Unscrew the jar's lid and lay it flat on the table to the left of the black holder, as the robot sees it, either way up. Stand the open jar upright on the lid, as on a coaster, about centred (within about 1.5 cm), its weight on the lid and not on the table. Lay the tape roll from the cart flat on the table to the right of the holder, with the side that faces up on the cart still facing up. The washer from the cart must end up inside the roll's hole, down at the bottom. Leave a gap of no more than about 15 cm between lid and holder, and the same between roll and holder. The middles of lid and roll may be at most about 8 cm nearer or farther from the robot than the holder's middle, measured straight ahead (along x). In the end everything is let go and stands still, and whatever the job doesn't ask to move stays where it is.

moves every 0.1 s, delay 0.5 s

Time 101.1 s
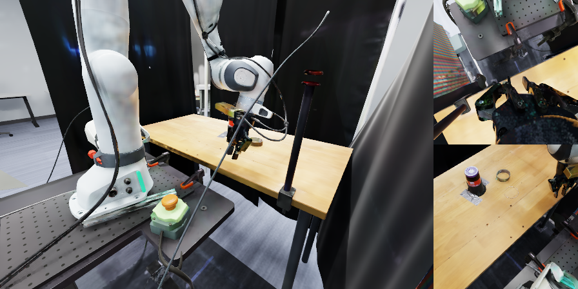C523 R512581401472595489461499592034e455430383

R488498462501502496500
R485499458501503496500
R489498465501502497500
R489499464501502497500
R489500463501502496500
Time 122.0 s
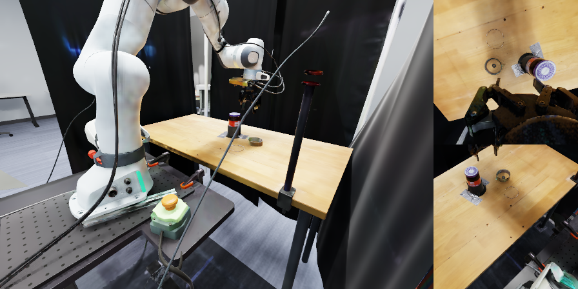C523 R541560494497600503446496584084e466447413

R481497518497502497500
R485503516496502497500
R489509514496502497500
R496515511496502497500
R500518509496502497500
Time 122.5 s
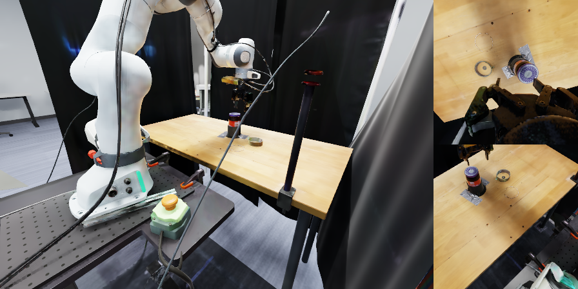C523 R532559503497600503448496585084e463447416

R504514505497502497500
R505514503497502497500
R505512501498501497500
R505509501498501497500
R504509500498501497500
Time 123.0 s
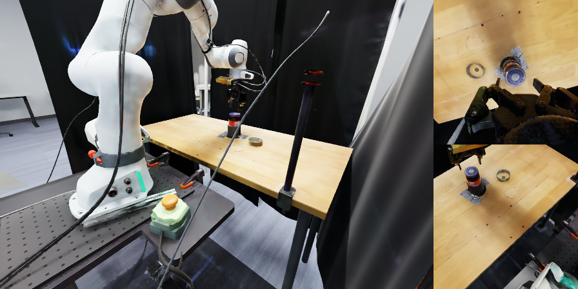C523 R525560510497600503448497585084e461449418

R504509500498501497500
R504508500498501497500
R503508499498501497500
R502508497498501497500
R501507497498501497500
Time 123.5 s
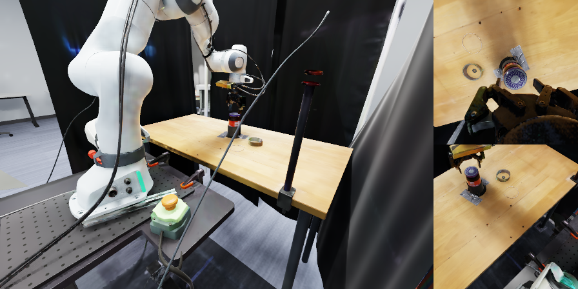C523 R525565511497600502448497585084e462451421

R501505497498501497500
R501503497498501497500
R501502497498501497500
R501501497498501497500
R500501497499501497500
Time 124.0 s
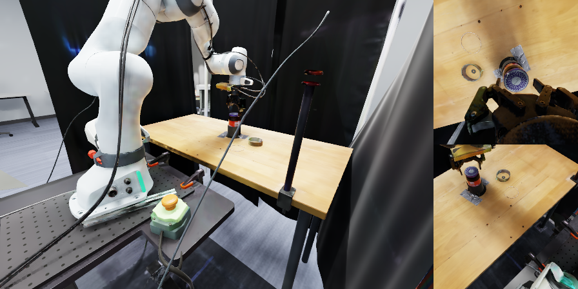C523 R525568511497600501448498585084e463452422

R499501498
R499501498
R499500497
R500498497
R501498497
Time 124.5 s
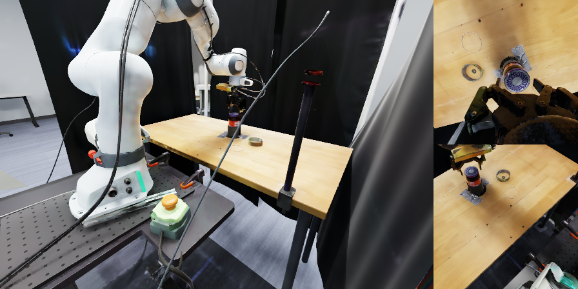C523 R526568511499600500448499586084e463453422

R501497498
R501497498
R500497498
R499498498
R499498499
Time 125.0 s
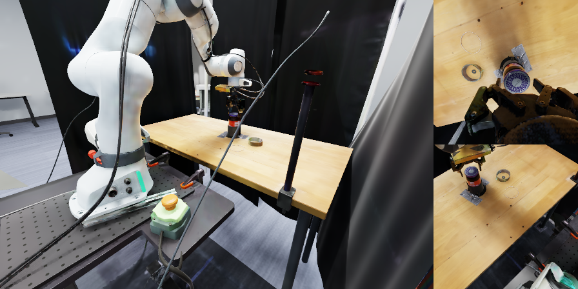C523 R526569511500600500449500586084e462453422

hold
hold
hold
hold
hold
R500501500500500500460
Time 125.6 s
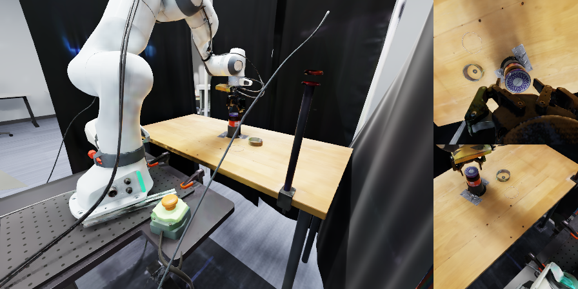C523 R526569510500600500449500586084e462452422

R500501500500500500460
R500501500500500500460
R500500500500500500460
R500501500500500501460
R500501500500500501460
R500501500500500501460
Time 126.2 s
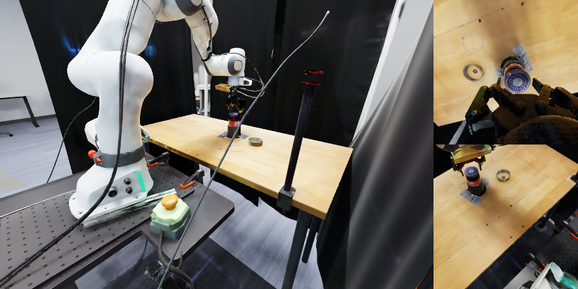C523 R526569510500600500449500586076e462452422

hold
hold
hold
hold
R499505500
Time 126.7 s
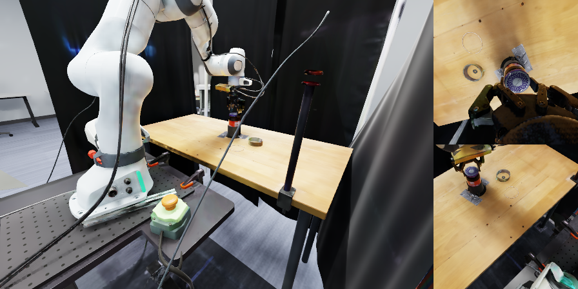C523 R526569510500600500449500586067e462452422

R498509500
R498509500500492501490
R498509500500484501490
R498509500500468500490
R498509500500456500490
R498509500499443500490
R498509500499434500490
R498509500499429500490
R498509500499426500490
R498509500499428500490
R498509500499430501490
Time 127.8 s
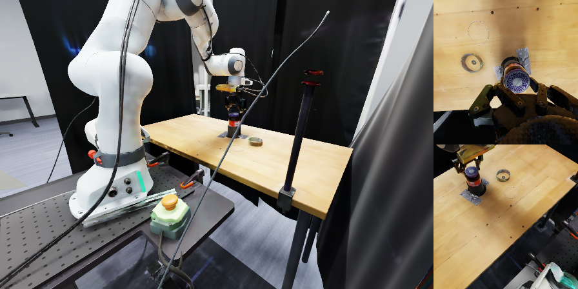C523 R526569510500600500425500566067e463452421

R498509500499440501490
R498509500499449501490
R498509500499464501490
R498509500499475500490
R498506500499485500490
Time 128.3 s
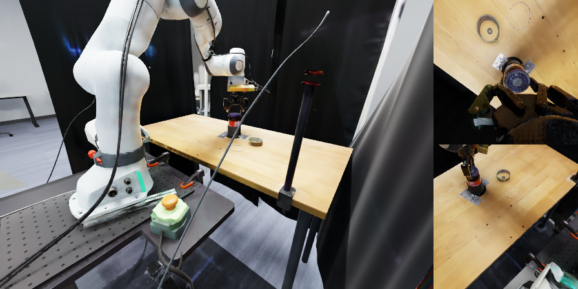C523 R526568510501600500401501484067e466452419

R498503500499492500490
R498500500499495501490
R498498500499497501490
R498495500
R498493500
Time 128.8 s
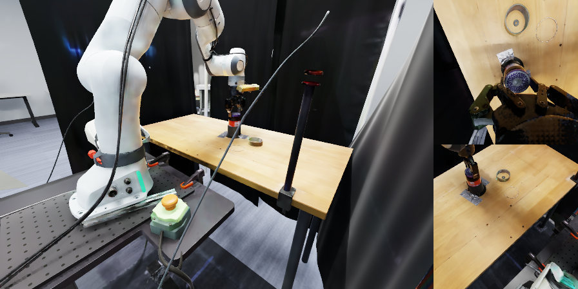C523 R526568510501600501423501437067e469452417

R498489500
R498484500
R498477500
R498472500
R498476500
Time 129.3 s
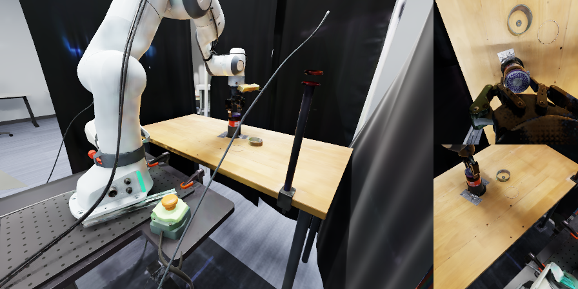C523 R526568510500600501426501433067e469452417

R499482501
R499488501
R500493502
R500495502
R501496502
R501498501
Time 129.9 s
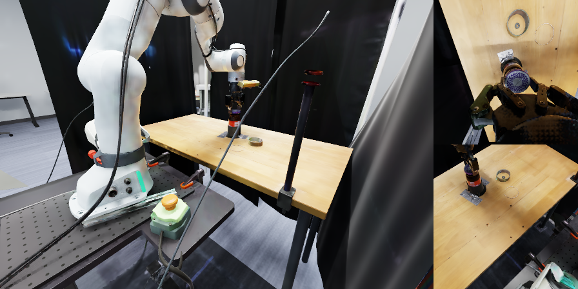C523 R525563509500600500426500433067e468450415

hold
hold
hold
hold
R497501503500504499490
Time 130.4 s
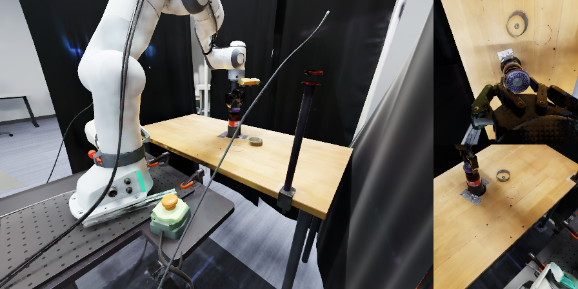C523 R525561510500600500426500432067e468450415

R494500506500508499490
R488500512500516499490
R484500516500522499490
R480500520500527499490
R479500521499529499490
R480501522499530500490
R482502522499530500490
R482503523500531500490
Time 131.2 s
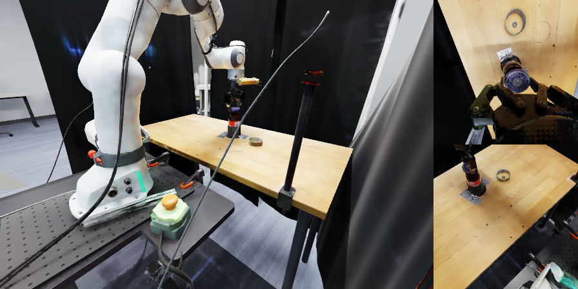C523 R524560511499600500422500438067e467450415

R482504523500531500490
R481504524500531501490
R481504524500531501490
R481505524500531501490
R481506524500532500490
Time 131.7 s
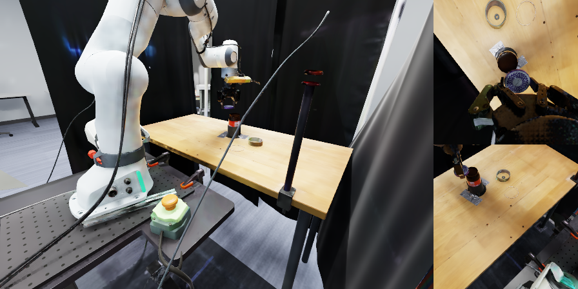C523 R516559518500600500406500466067e464450418

R480509524500532500490
R479512525500531501490
R479520525501531501490
R479527525500531501490
R485538522500525500490
